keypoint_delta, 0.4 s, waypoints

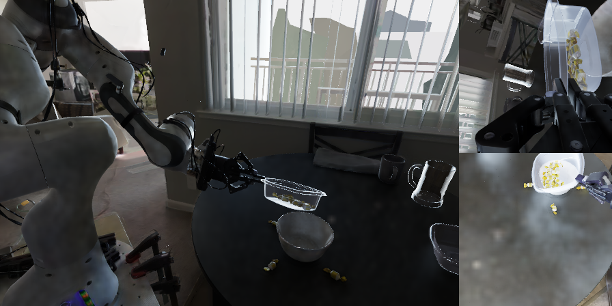R 93 392 680, 97 20 -14, -24 91 -33, 6. Camera 585, 0 41 91, 100 0 0

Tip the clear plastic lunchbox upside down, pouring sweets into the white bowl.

R508508414500490499505474493
